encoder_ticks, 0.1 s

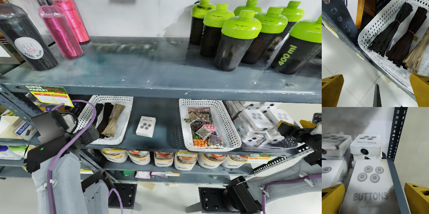R joints -71 102 50 19 -69 -34, 274 -539 147, 98 3 -19, 4 -100 4, 82. L joints 39 35 32 -45 0 0, 163 366 135, 51 43 -75, 64 -77 0, 93. Camera -57 27 584, 67 2 -74, 4 -100 0
1244,3206,2612,2266,1261,1666,82,2496,2451,2412,1537,2044,2046,93

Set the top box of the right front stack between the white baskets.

1246,3230,2613,2258,1264,1664,82,2496,2451,2412,1537,2044,2046,93
